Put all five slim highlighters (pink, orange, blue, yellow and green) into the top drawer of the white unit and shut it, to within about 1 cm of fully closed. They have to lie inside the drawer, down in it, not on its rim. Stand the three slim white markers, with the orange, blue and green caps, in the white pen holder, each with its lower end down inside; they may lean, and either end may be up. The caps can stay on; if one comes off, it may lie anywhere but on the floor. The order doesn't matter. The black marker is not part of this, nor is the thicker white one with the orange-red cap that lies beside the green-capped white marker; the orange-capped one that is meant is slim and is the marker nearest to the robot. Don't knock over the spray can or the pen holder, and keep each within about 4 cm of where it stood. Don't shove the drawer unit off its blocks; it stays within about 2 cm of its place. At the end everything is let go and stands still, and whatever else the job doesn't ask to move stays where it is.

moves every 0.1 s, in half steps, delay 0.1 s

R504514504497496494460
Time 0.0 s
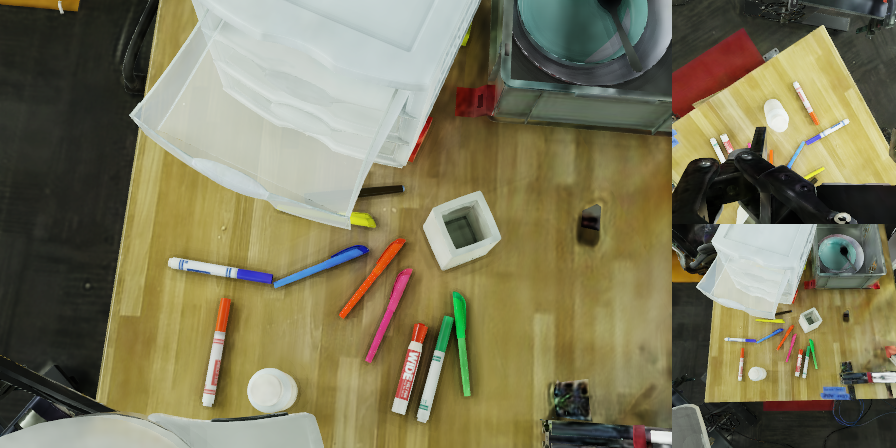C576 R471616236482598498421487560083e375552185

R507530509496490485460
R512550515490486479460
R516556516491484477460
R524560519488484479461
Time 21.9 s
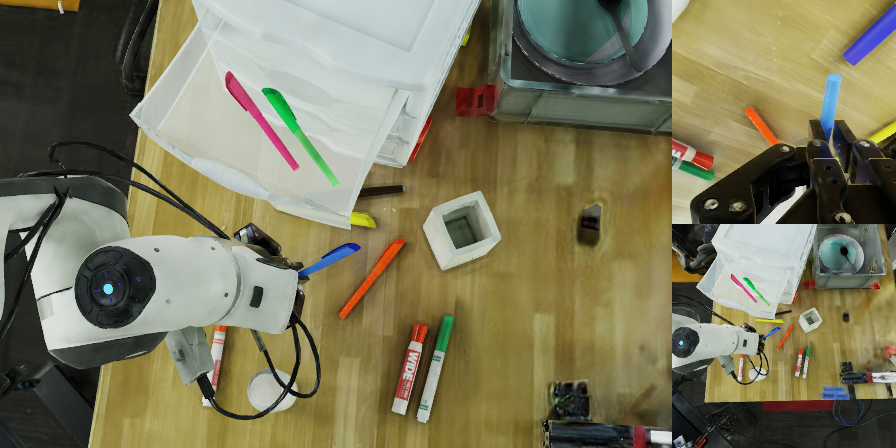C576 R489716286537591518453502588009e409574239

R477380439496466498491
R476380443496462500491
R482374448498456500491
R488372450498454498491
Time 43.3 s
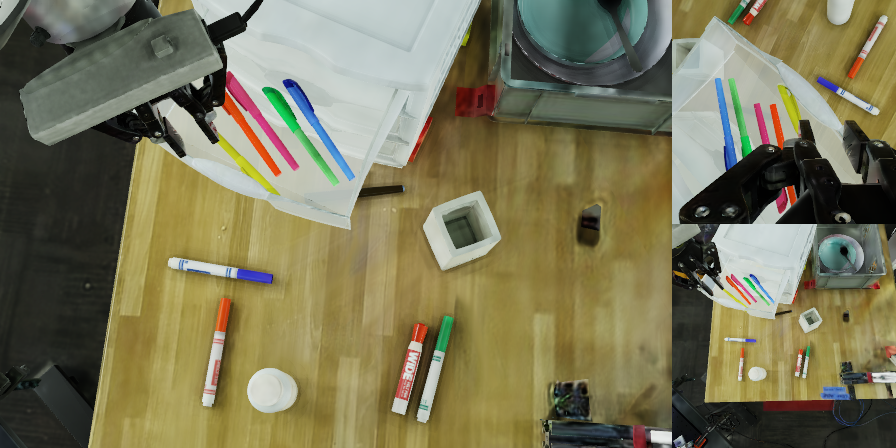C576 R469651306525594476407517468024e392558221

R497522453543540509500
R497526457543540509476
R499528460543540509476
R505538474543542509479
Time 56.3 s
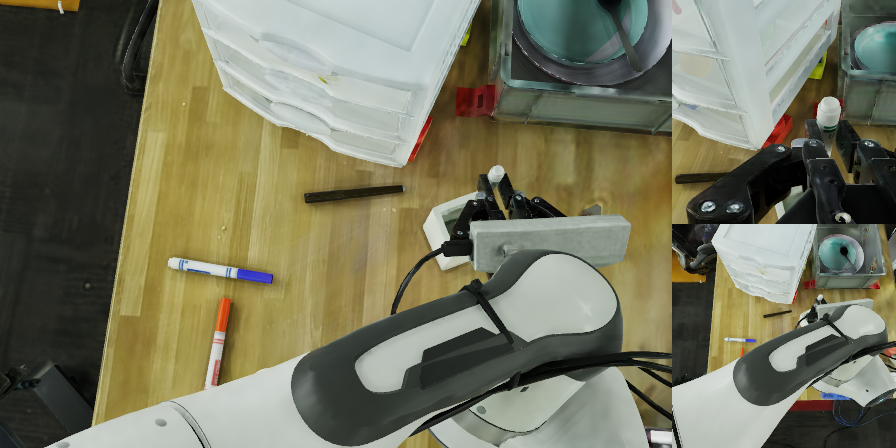C576 R543686309490551585599507507014e445601223

R506584503
R508556503
R506534503
R506512503
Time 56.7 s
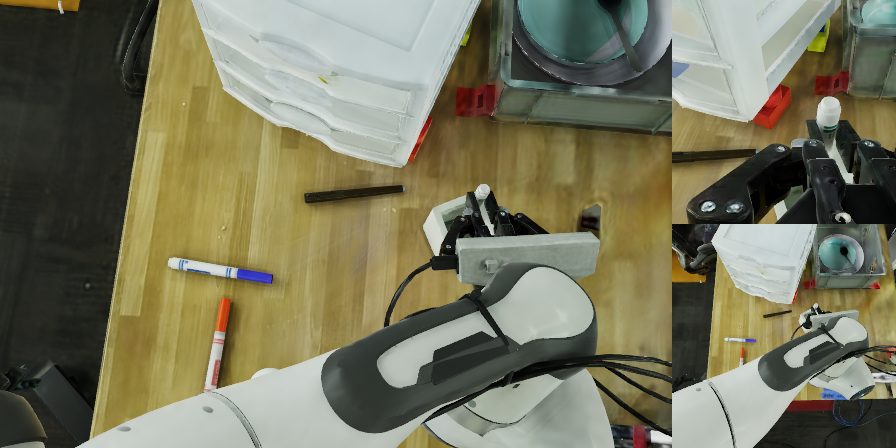C576 R543701309490551585599507507014e448610224

R504508500
R504508500500500498514
R504504500500500498514
R504500502500500500514
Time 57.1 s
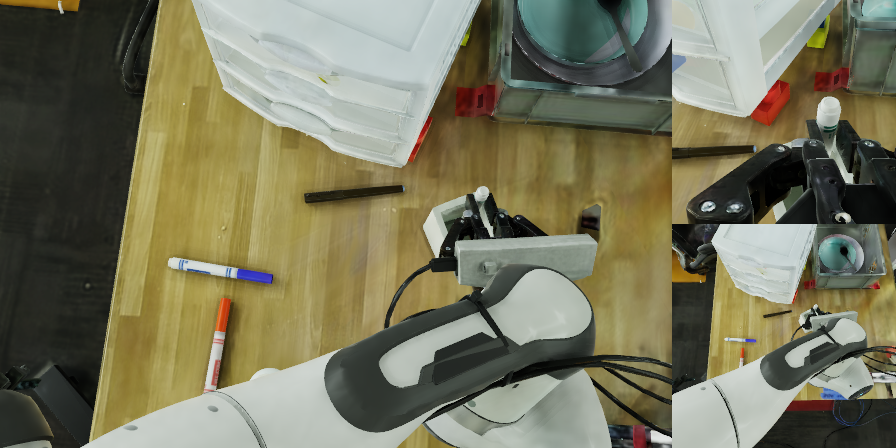C576 R544703309490551585600507507017e449612224

R502502502500500500507
hold
hold
hold
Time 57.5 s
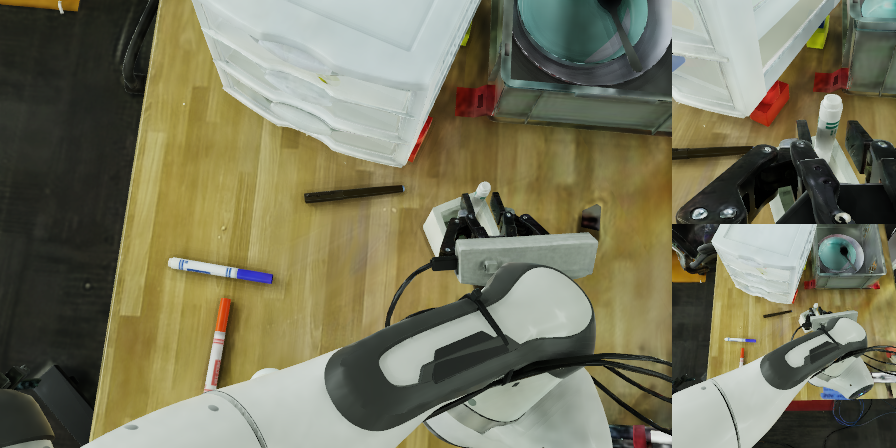C576 R544703309490551585600507507027e449611224

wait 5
R500488484
R499478470
R485472458500492498500
R470478460498484498500
R442504475495470493500
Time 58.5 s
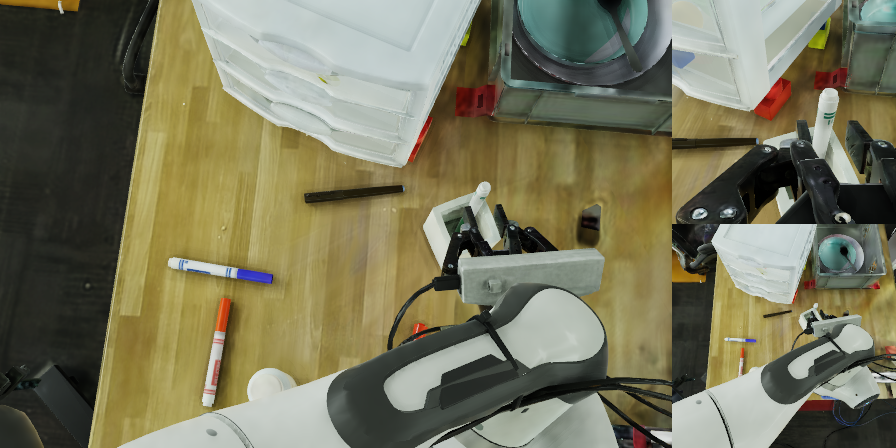C576 R543699303488552585599505511027e448608221

R423520485491460489500
R403526483489450489500
R398522474487444486500
R397524468487440486510
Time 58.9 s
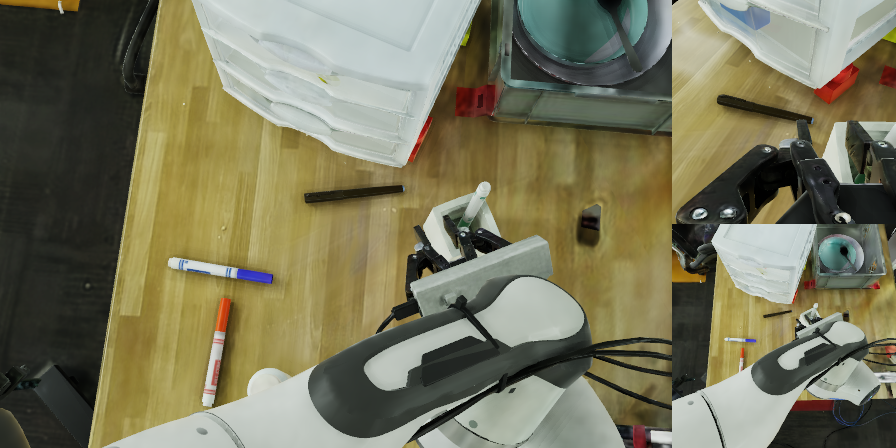C576 R526703299467558574591499541027e447605222

R398532472487442486510
R400536477487442486508
R402534477487442486500
R404530473489442489500
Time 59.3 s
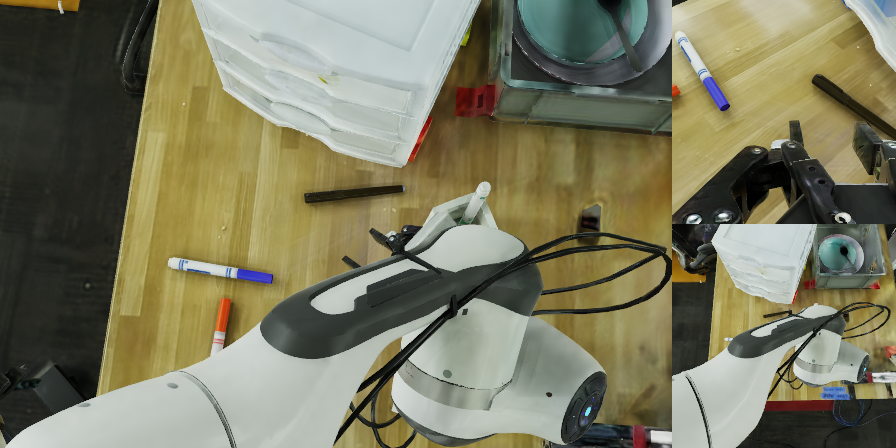C576 R505710294446568550565496576038e444602227

R404532473489442491500
R418528475489448491500
R430522480491454491500
R453512485495470493500
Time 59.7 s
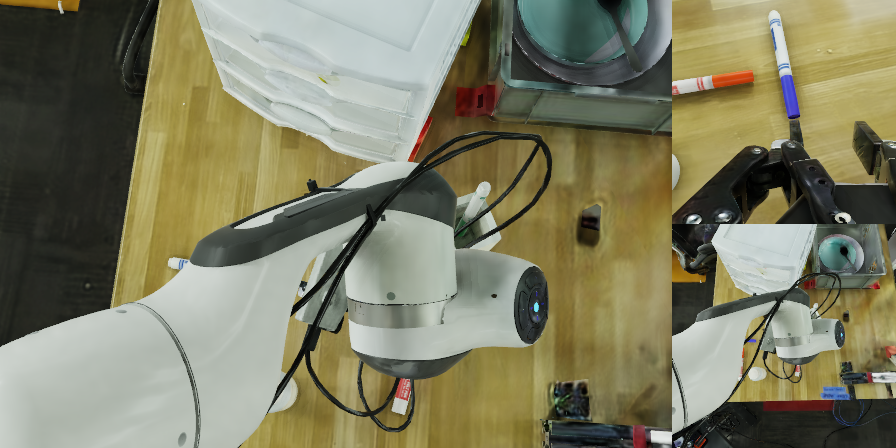C576 R487717290437575520529498596038e439600234

R471510487496484498500
R491502489498494500500
R497498494
R498496498
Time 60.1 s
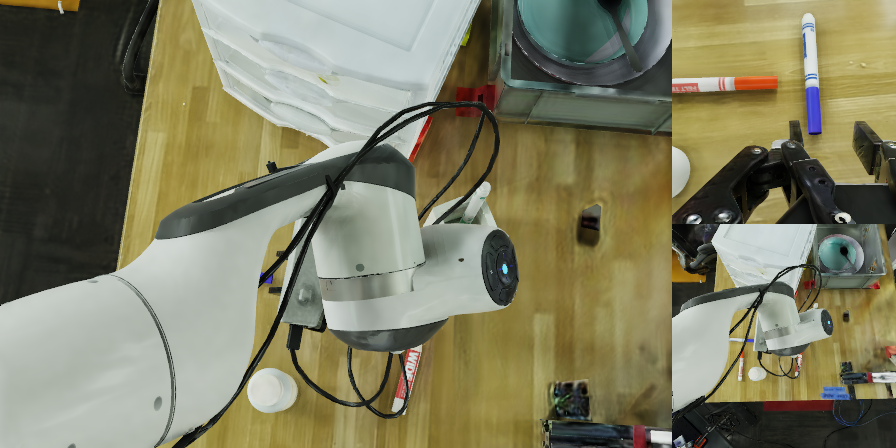C576 R482719288437576511517500598038e436598236

hold
hold
hold
hold
hold
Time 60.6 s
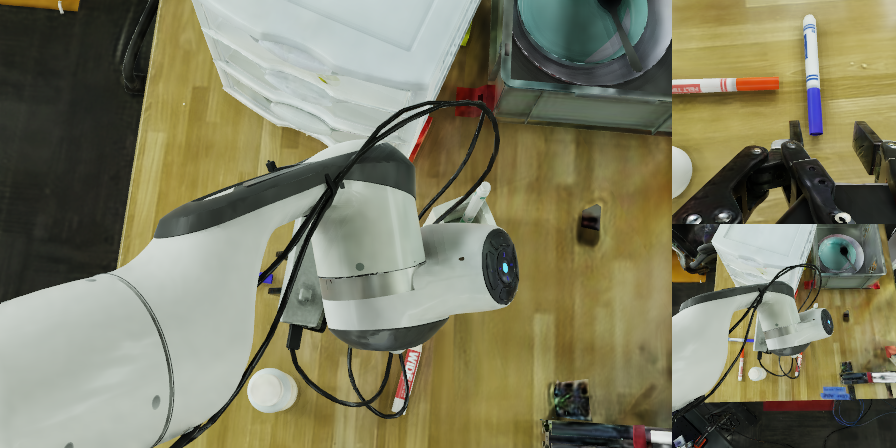C576 R482718288436576511517501598038e436598236

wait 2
R481520504
R461540508
R449558510
R450558510500498498500
R469538507
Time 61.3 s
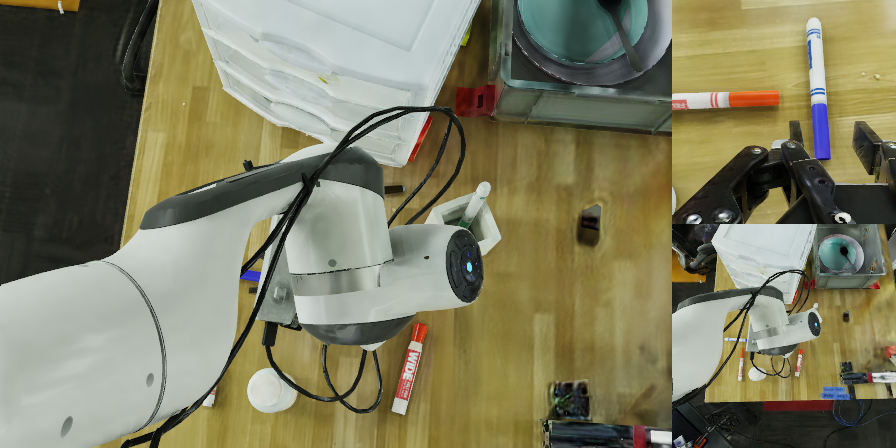C576 R474726289436576510517501599038e434598238

R483526504
R496510504
R498508502
R498506502502500500462
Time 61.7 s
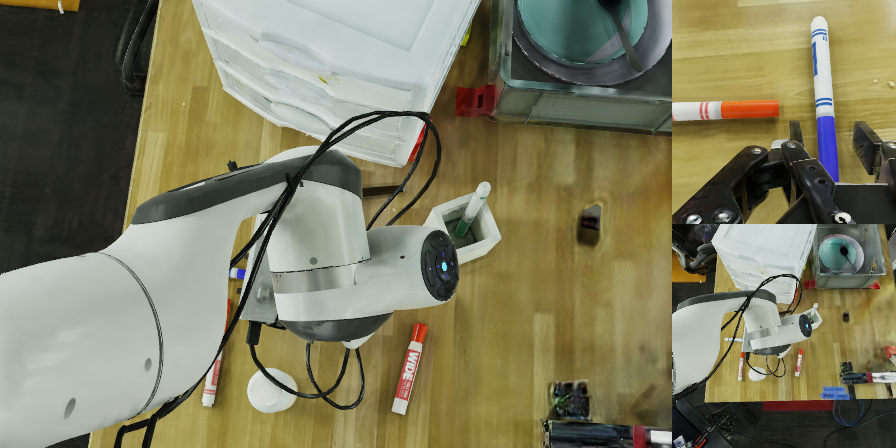C576 R470730289436577510517501599038e434598240

R500506502502500500462
R500504502500500500465
R502504502500500500475
R502502502500500500484
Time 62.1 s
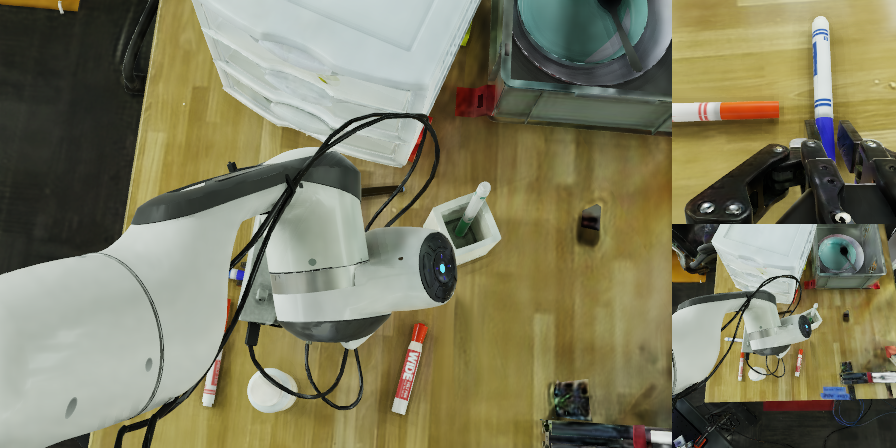C576 R470731289436576510517501599015e434598240

R502502502500500500486
R500502502500500500486
R500502500500500500486
hold
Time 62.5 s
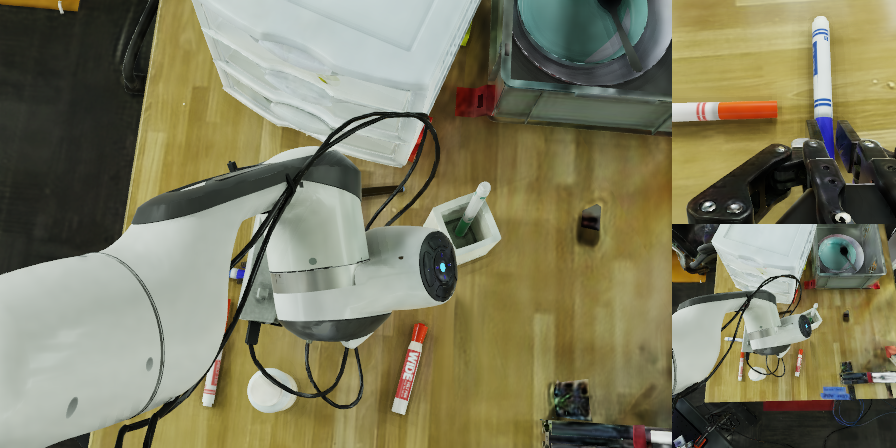C576 R470731290436576510517500599013e434598240

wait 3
R510484499500500496490
R518464500501498494490
R550426504506494481490
R574400508510490469490
R593396511511488453490
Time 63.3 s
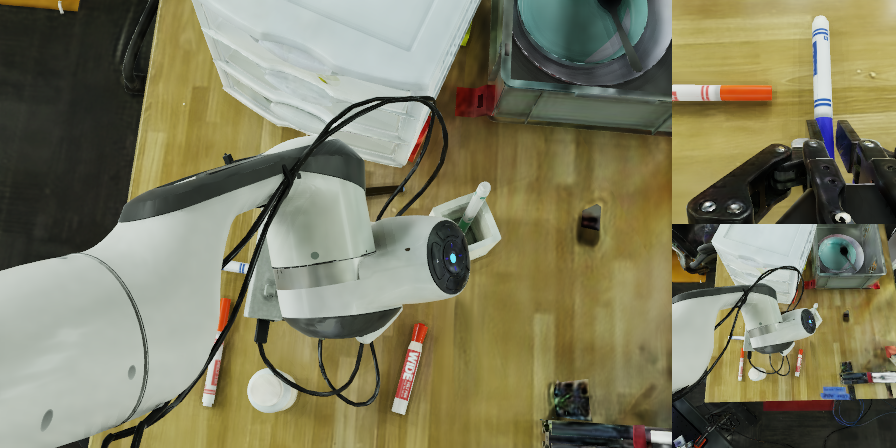C576 R478722291444582511513496599013e431593238

R593408511510486445490
R595422511509486441490
R595422511509486441490
R598418509511486441490
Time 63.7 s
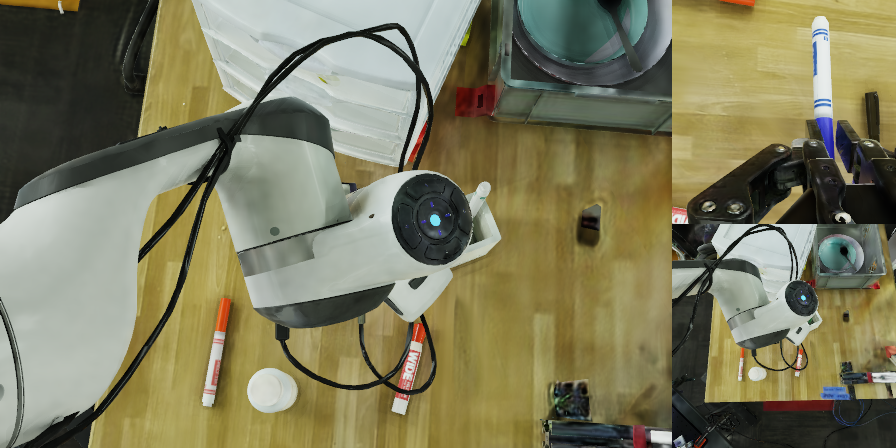C576 R500703294479597514499485599013e422579235

R600418509511486441490
R596418507509486441490
R597420511509486441490
R595418511509486441490
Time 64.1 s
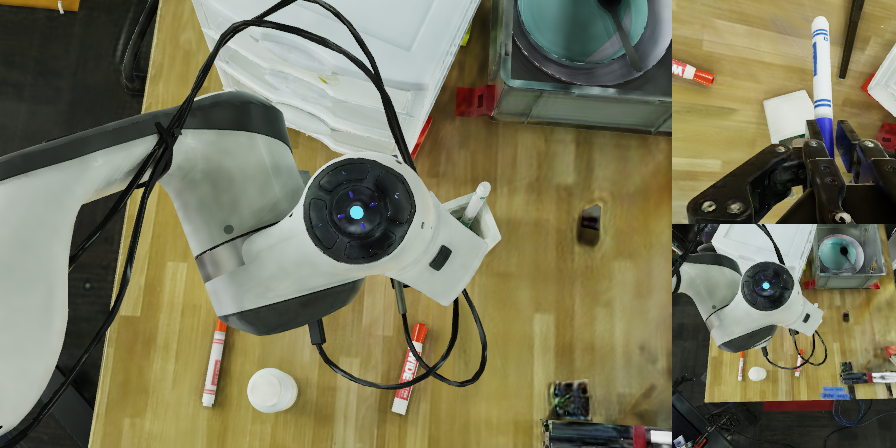C576 R522686297521595522481482597013e416573232

R600416509509486439490
R590422506506490446490
R578434507505492454490
R552466506503494472490
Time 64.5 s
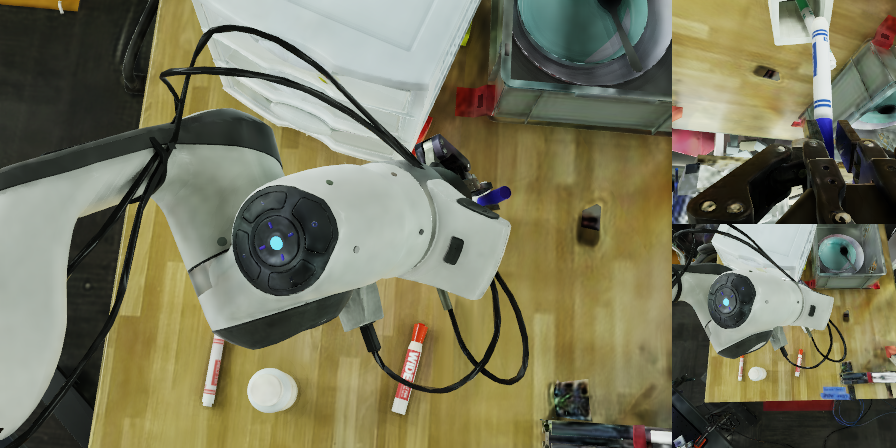C576 R541670300555578530466488593013e416573232

R532488502504496484490
R512502499
R504494500
R498496500
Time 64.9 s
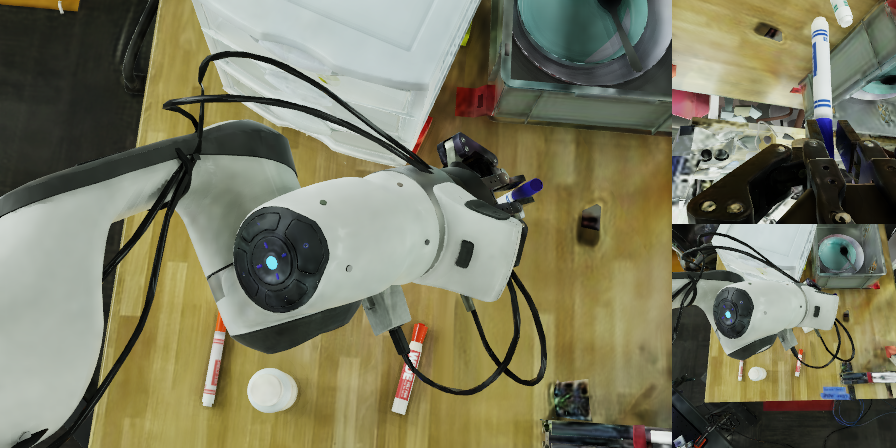C576 R547667300562571533462490592013e420576232

R498496498
R498496496
R498496498
R498496498
hold
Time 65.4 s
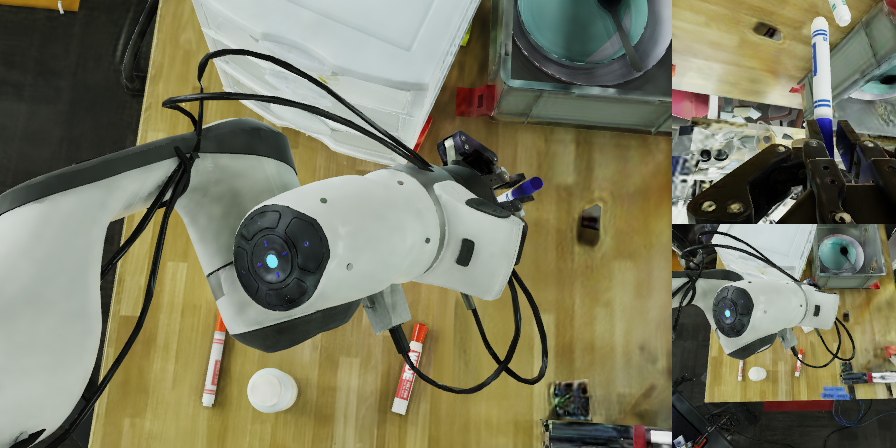C576 R547667300562571533462490592013e420576232

hold
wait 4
R500518500
R500536500
R502568500
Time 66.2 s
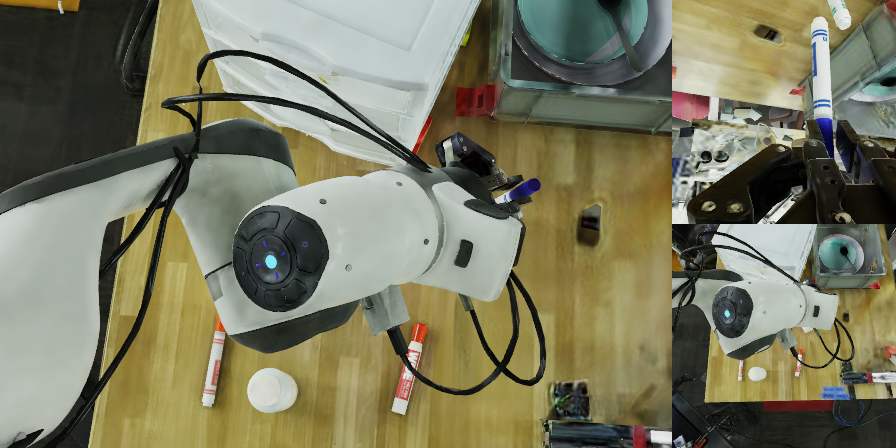C576 R547669300562572533462490592013e420576232

R506586501
R506594503
R506588505
R504586504
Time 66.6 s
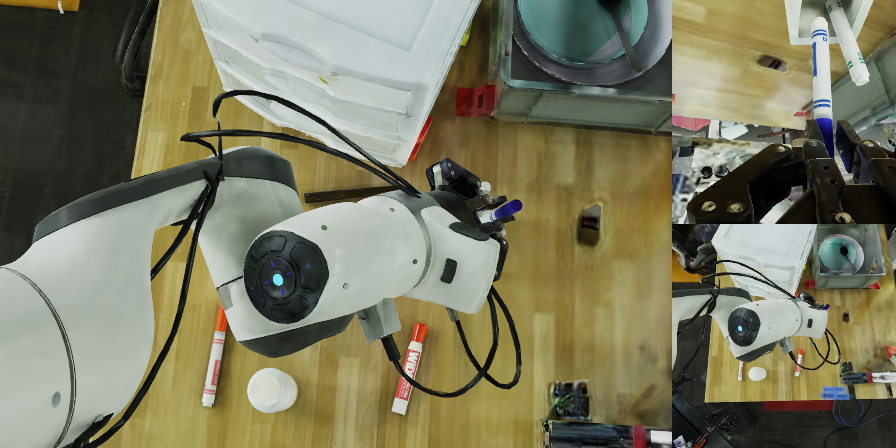C576 R547686300562572532463491592013e427584235

R506586503
R506564503
R506536505
R503512506
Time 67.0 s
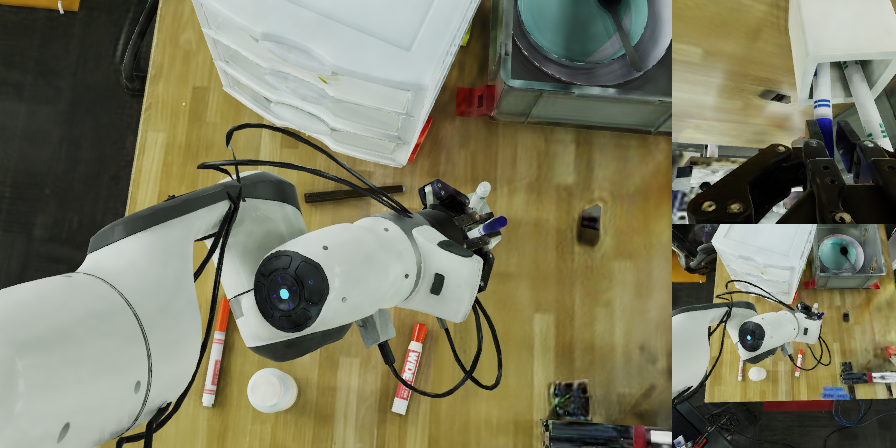C576 R547702300562571532463491592013e433594237

R504510504
R502510502500500500514
R502504502500500498514
R502498502502500498514
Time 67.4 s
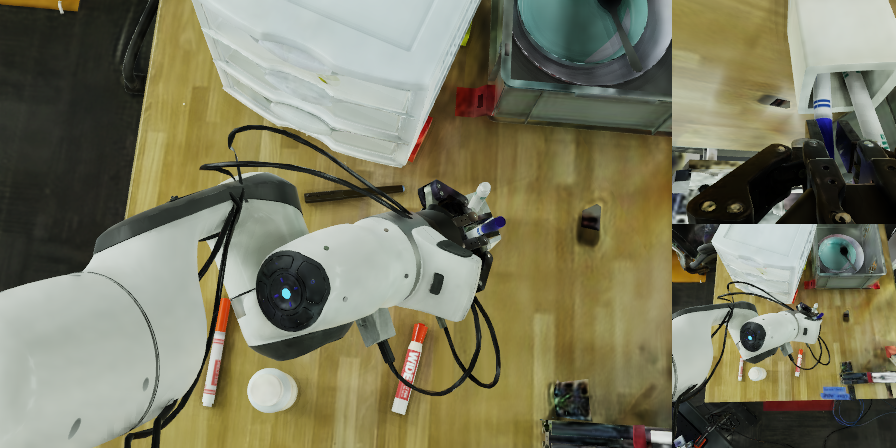C576 R547703300562571532462491592017e434595237

R502500500502500500507
hold
hold
hold
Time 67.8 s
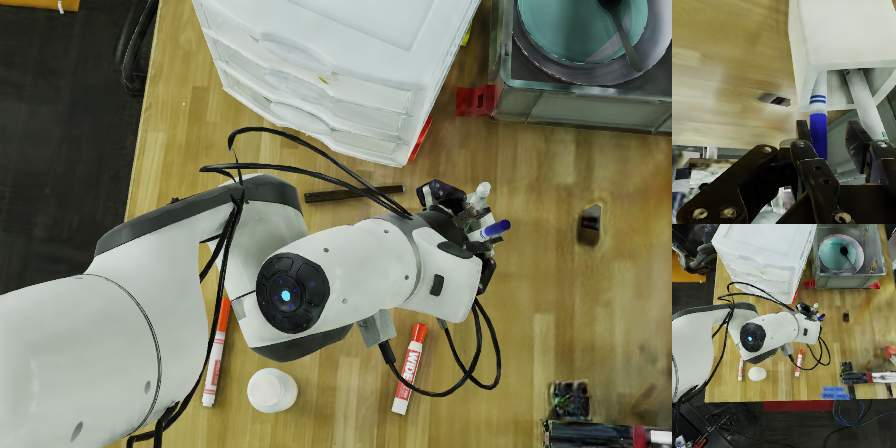C576 R547703300562571533462491592027e434595237

hold
hold
hold
hold
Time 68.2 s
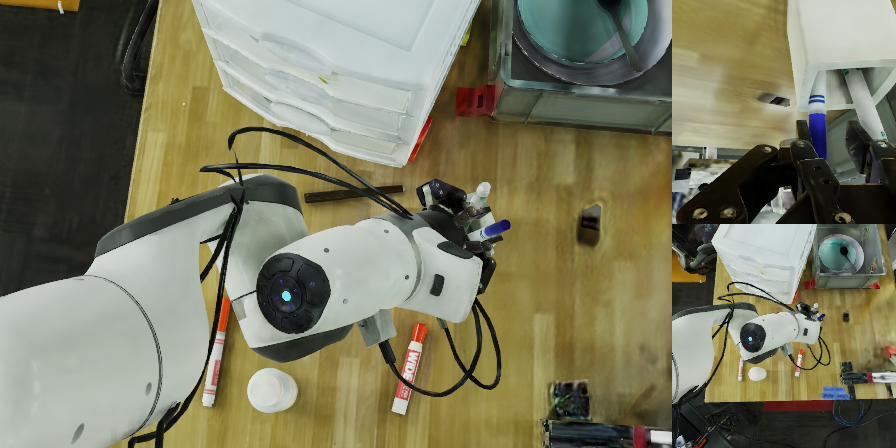C576 R547703300562571533462490592027e434595236

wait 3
R489488495
R477476489498500500500
R452470482491494505500
R436472481483488510500
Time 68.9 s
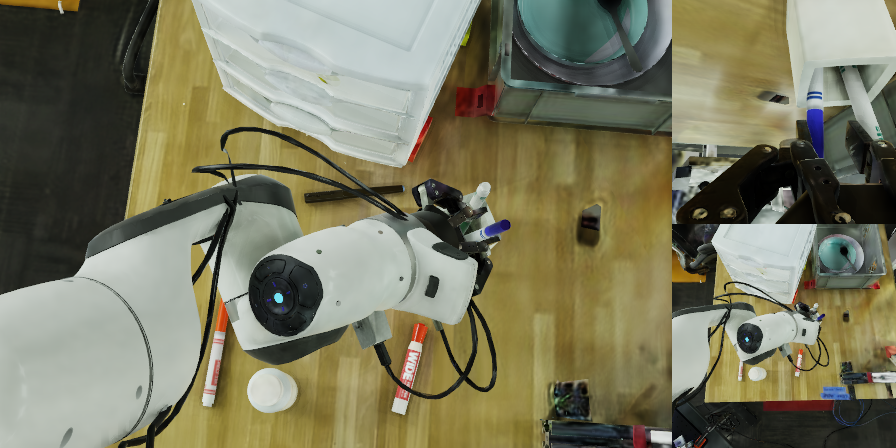C576 R544701299562572533462491592027e432592236

R421500483472478519500
R415522484463470524500
R409532486459466527515
R410522482459466525515
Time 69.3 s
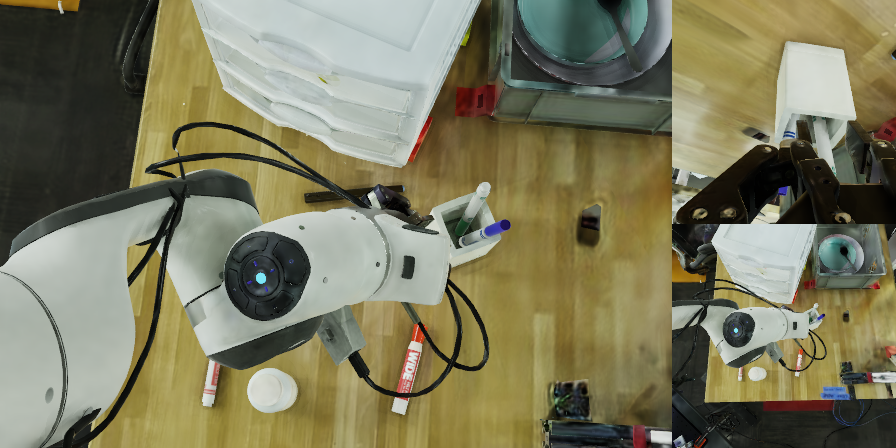C576 R528702296545585525446504584029e424581235

R404514481457468525512
R402516479455468523500
R406520481453468521500
R408522481455468521500
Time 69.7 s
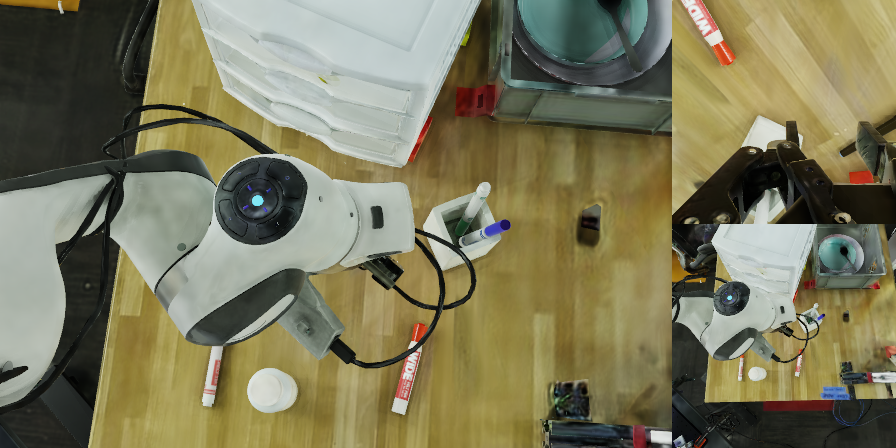C576 R508707293525597505425516564042e415576237

R411520482454468519500
R410520482454468519500
R407520483452468517500
R409522484454468519500
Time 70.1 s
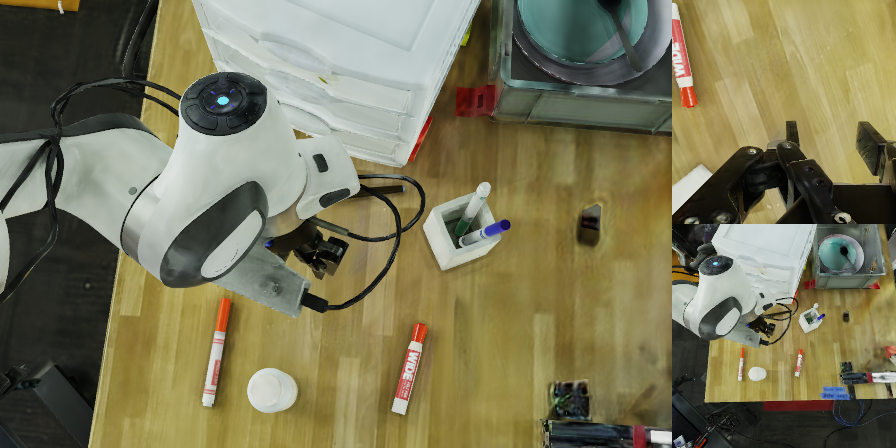C576 R489712289513596476409521537042e409576242

R411518484454468517500
R411518484454468517500
R421516487458472515500
R435516491464478514500
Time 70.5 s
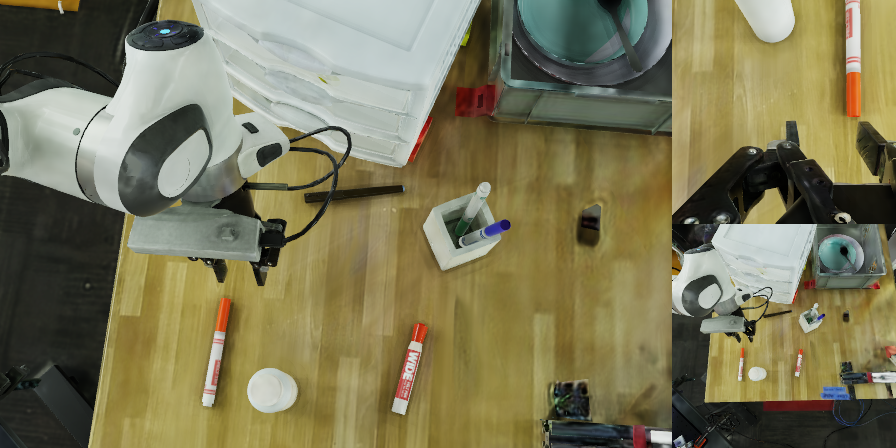C576 R470716285511585448402517507042e404580250

R462508494477486509500
R476502497485492506500
R490498499494496503500
hold
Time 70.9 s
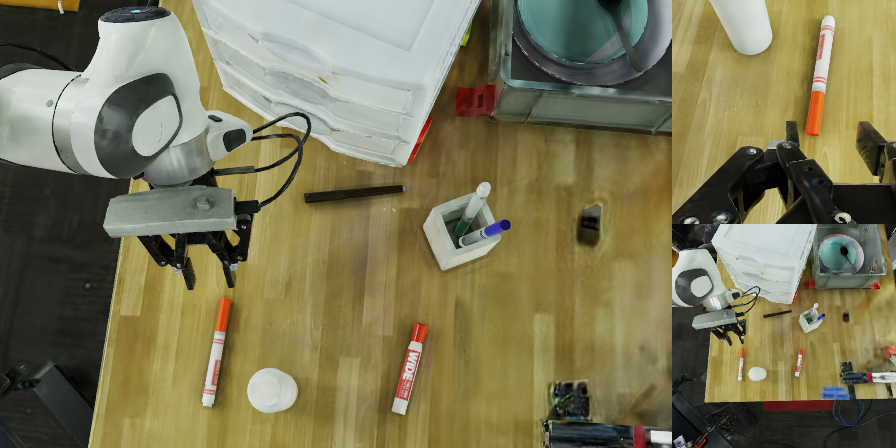C576 R462718284511576436401511495042e402585255

hold
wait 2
R502520482
R506542464
R509558453
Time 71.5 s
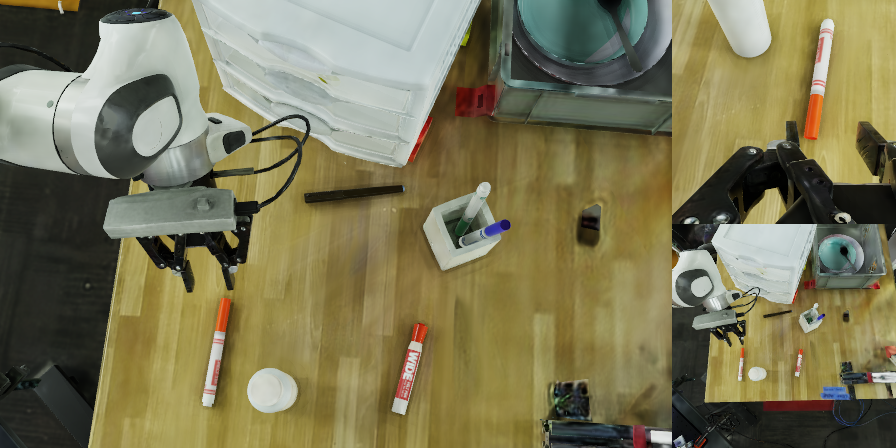C576 R462720282511576436401510495042e402586255

R511558455
R505536470
R502522482
R501508494
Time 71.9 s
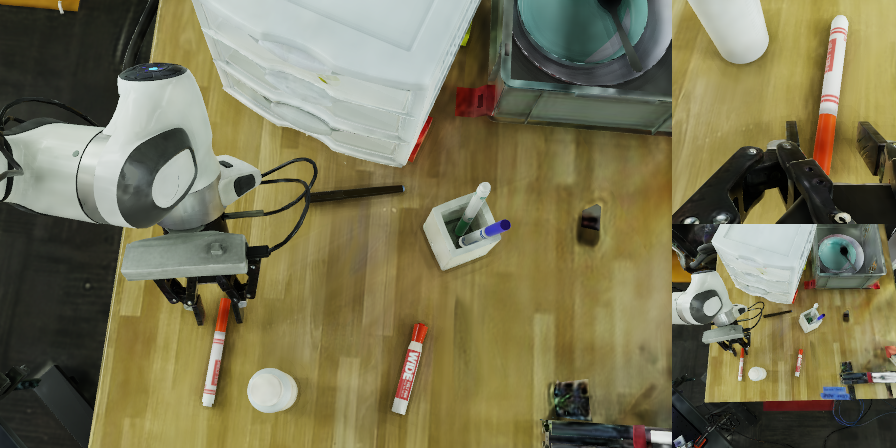C576 R464730274511576436401510495042e404588256

R502506496
R502504498500498500460
R500502498500498500460
R498500500500500500460
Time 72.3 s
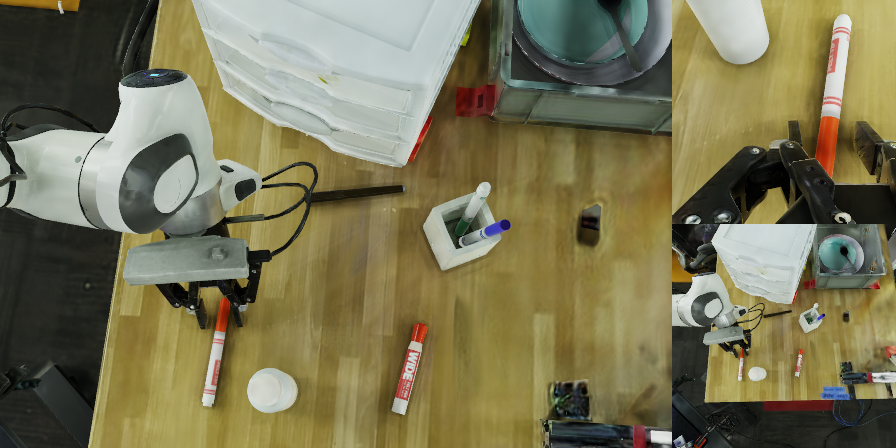C576 R464731273511576436401510494035e405589256

R498502500500500498470
R500502500502500498479
R500502500500500500486
R500502500502500500486
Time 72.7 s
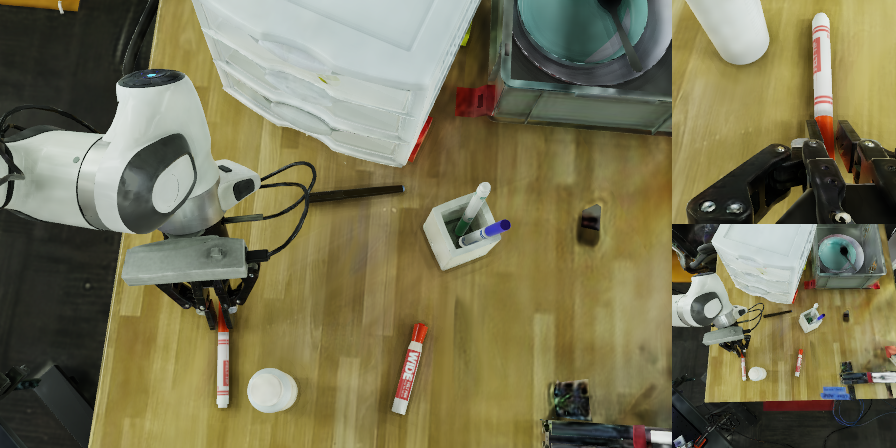C576 R464731273512576436401511494014e404588256

R500502500500500500486
hold
R501484506502502500490
R501468512504502500490
R514430536519510506490
R526406553533516510490
